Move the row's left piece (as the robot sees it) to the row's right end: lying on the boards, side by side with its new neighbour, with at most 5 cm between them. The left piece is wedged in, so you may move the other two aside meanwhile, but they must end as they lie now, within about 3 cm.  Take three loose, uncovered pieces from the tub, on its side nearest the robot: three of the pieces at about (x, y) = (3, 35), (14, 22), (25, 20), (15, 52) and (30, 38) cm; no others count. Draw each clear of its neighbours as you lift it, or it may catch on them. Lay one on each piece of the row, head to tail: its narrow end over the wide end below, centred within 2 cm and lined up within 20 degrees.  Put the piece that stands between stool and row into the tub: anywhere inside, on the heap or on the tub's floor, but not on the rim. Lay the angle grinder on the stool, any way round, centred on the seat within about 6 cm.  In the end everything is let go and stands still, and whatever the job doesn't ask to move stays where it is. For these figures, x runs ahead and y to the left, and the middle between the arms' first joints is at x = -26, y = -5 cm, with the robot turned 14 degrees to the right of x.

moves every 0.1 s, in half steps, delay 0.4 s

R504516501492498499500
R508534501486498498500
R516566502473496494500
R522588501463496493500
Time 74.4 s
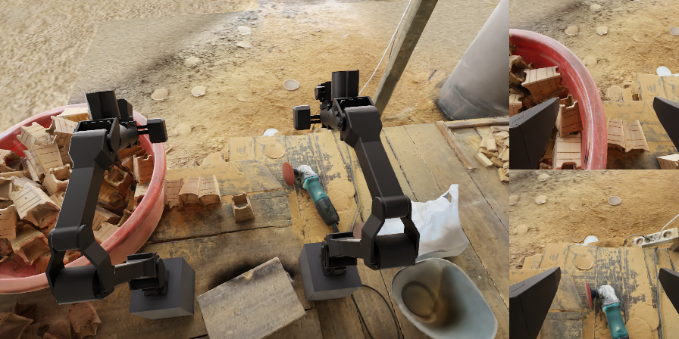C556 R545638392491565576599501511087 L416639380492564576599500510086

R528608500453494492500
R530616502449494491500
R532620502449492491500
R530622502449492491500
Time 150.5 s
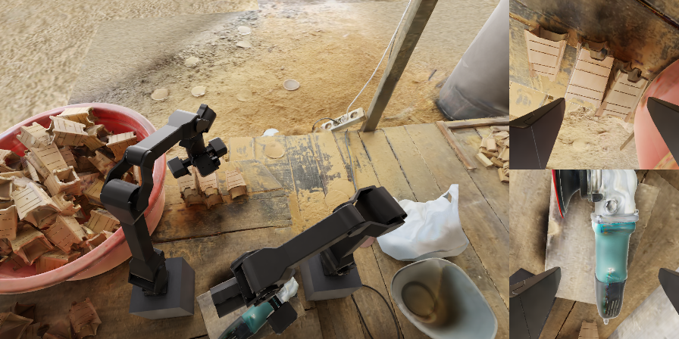C556 R502690278502600500561499421086 L451684378494599509419501441075

L407476457501420492500
L403484457503418494500
L401486456505418495500
L399488456505418497500
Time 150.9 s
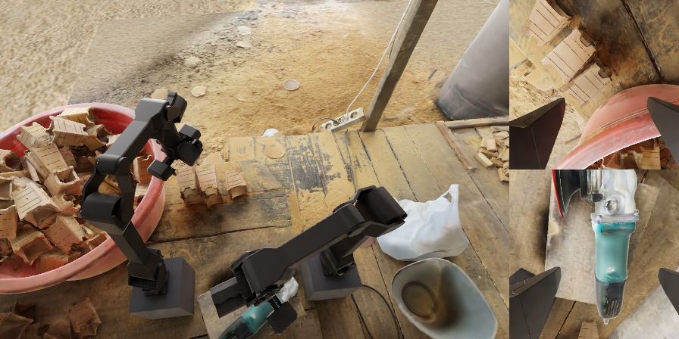C556 R502690278502600500561499421086 L437672371499600508460507409075

L399488456505418497500
L399488456505418495500
L399490456503418494500
L399490456503418494500
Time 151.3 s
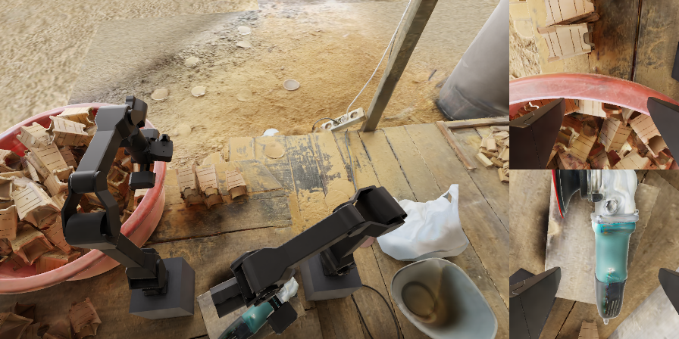C556 R502690278502600500561499421086 L418668363498599510516510402075

L399488456505418497500
L399490458505418497500
L398492462505420495500
L395496468505422493500
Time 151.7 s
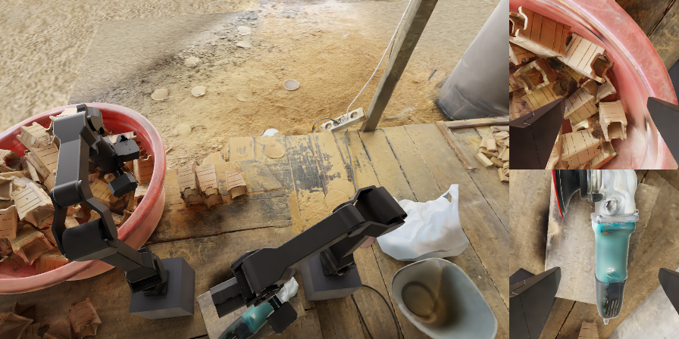C556 R502690278502600500561499421086 L397665354494599510566511426075

L391500471505422493500
L390506477505424491500
L390508481505426491500
L387510483507428491500
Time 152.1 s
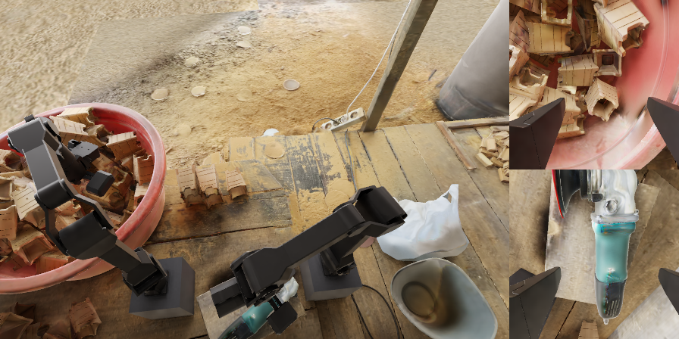C556 R502690278502600500561499421086 L377664346492599509596510474075

L385512484507428491500
L395512488507432491500
L403510487507438493500
L432506493506458497500
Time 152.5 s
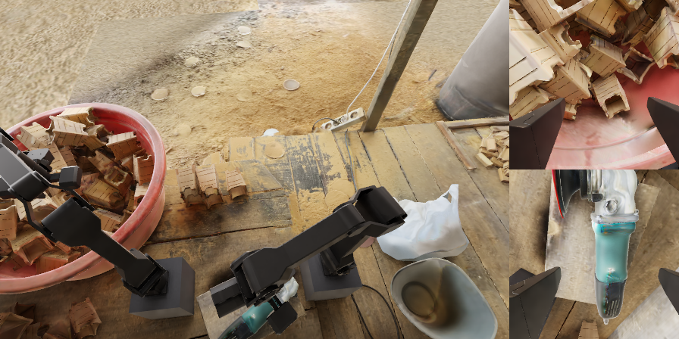C556 R502690278502600500561499421086 L357665342493599509598505520075

L454504496504472501500
L478502497502488500500
L492502499
hold
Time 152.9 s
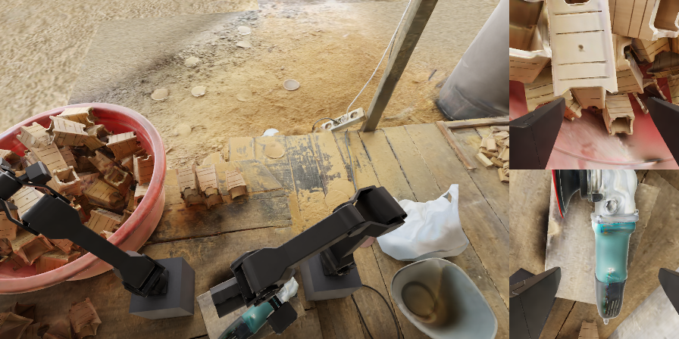C556 R502690278502600500561499421086 L334668339494599510576498565075

hold
hold
hold
L500516500498504500512
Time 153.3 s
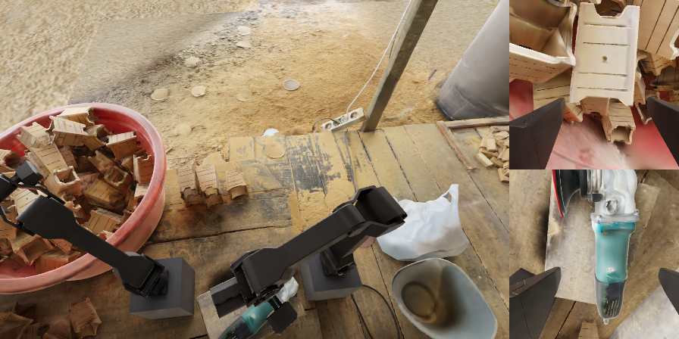C556 R502690278502600500561499421086 L330669338493599511570497572075

L498532502498508498512
L496542501498510498506
L495544503498510500500
L497540504
L497536504
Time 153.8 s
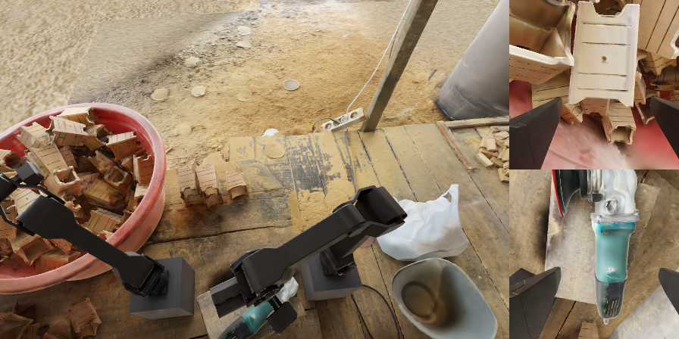C556 R502690278502600500561499421086 L330670338494599510571497570084

L497530504
L497526504
L498514502
L500506500
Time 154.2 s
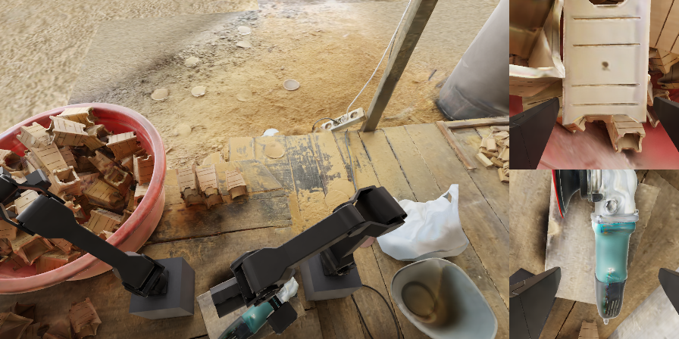C556 R502690278502600500561499421086 L330679339495599510575497566086

hold
hold
hold
hold
